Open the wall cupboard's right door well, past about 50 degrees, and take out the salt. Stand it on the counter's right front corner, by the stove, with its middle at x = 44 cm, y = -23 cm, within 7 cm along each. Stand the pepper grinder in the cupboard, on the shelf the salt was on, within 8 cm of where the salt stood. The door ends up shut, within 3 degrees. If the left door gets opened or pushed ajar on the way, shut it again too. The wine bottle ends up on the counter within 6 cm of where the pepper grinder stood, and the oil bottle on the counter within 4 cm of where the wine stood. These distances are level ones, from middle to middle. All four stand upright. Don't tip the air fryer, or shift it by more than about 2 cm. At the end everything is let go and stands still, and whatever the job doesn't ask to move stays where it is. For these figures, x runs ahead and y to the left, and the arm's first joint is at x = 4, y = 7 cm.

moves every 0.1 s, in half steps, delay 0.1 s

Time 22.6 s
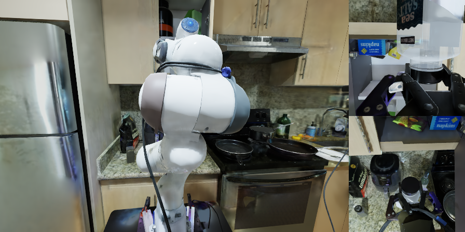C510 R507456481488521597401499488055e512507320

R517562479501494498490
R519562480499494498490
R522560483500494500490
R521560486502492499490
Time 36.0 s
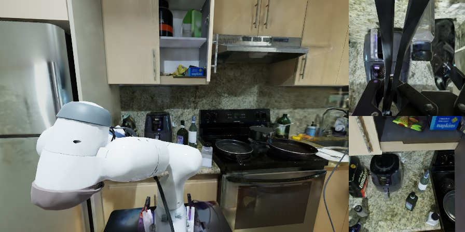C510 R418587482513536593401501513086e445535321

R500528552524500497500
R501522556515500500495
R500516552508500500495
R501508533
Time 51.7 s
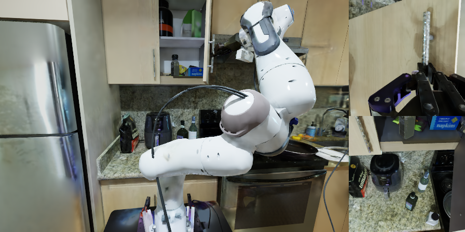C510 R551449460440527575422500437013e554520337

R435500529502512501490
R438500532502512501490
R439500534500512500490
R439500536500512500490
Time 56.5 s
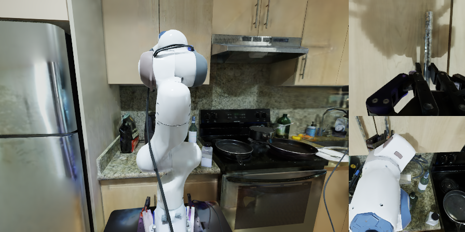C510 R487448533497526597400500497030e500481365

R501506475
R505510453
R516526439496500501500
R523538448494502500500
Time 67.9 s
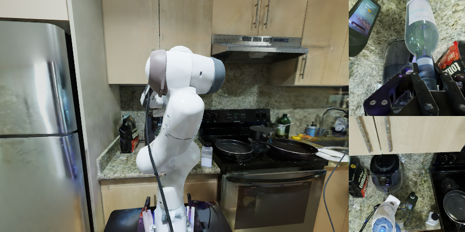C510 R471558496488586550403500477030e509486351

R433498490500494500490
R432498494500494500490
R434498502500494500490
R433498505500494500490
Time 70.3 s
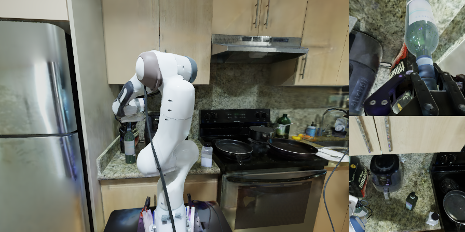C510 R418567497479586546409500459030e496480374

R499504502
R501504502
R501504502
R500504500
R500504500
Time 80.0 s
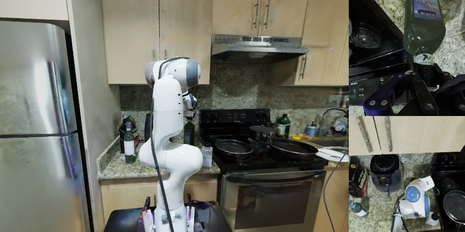C510 R538558543527576559409500542031e500482394

R534500555
R529504550
R521504536
R515512525
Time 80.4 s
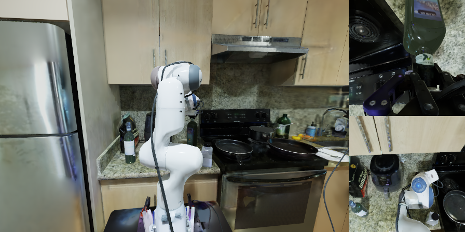C510 R544558553527577559409500542031e503485404

R511518518
R509520518
R509514518
R505506511
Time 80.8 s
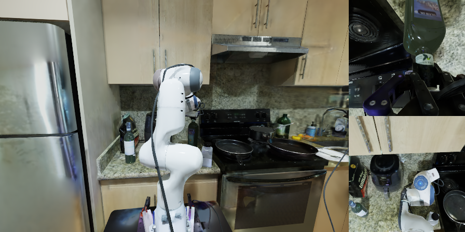C510 R546562556527577558409500542031e505487408

R504510505
R501514502
R499518504
R501516504
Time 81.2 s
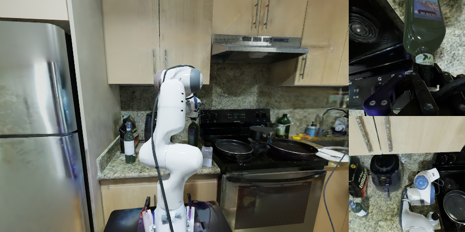C510 R547564556527577558409500542031e505487409

R501514504
R501510502
R498508501
R498508501
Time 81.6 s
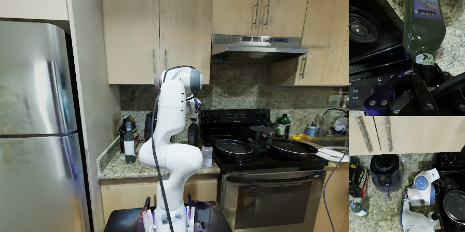C510 R547564557527576559409500542031e506488410

R498510501
R498508501
R498508501
R498508501
R499508498
R499508498
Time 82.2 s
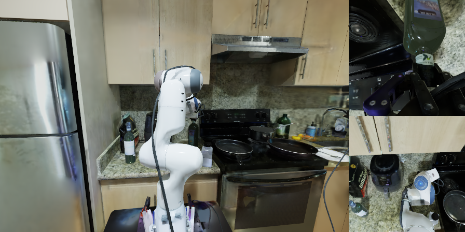C510 R547564557527576559409500542031e506488410

R499508498
R499508498
R499508498498500501527
R499508498498500501527
R499508498498500501527
R499500498500500500519
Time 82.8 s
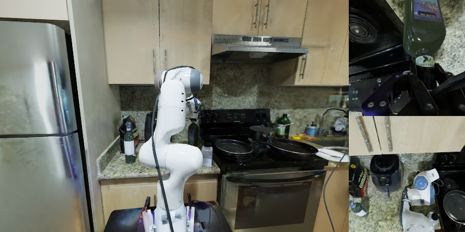C510 R547566557527577558409500542047e505487410

R494476485500500500510
R487462468
R477442448498500501508
R471436442498500501508
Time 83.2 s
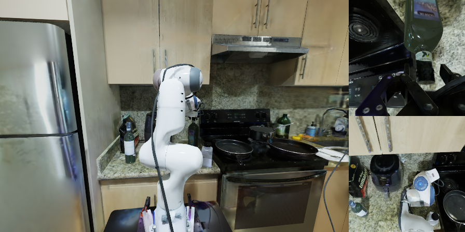C510 R545558552527576559409500542059e503485403

R472436439498498501521
R473442443498498501515
R479458456500500500520
R482472468500500500510
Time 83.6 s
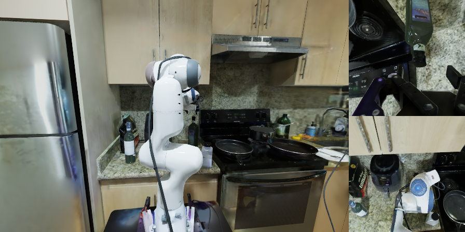C510 R539545540527577558409500542081e499481390

R492490486500500500507
R499498496
hold
hold
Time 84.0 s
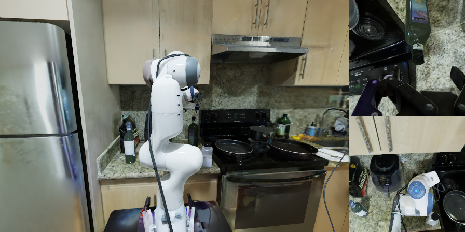C510 R538544539527577558409500542088e498481387

hold
hold
hold
hold
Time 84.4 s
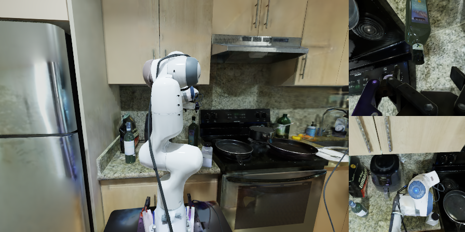C510 R538544539527577559409500542088e498481387

hold
hold
hold
hold
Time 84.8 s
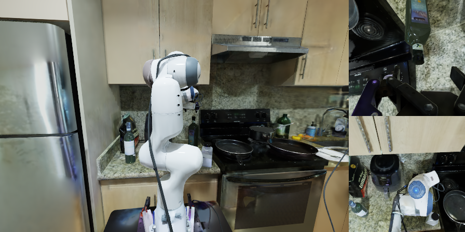C510 R538544539527577558409500542088e498481387

hold
hold
hold
hold
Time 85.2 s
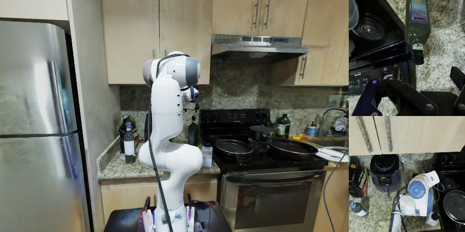C510 R538544539527577558409500542088e498481387

done
